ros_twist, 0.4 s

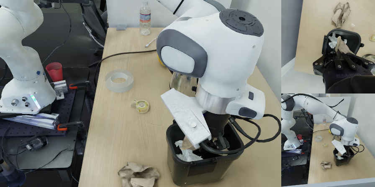R 521 -454 152, 0 0 -100, -22 97 0, 12. Camera 311 -756 656, 12 71 -69, 99 -16 0

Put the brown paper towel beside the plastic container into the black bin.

twist: {linear: {x: -0.001, y: 0.001, z: -0.037}, angular: {x: 0.00, y: 0.00, z: 0.00}}
gripper: {position: 0.000}
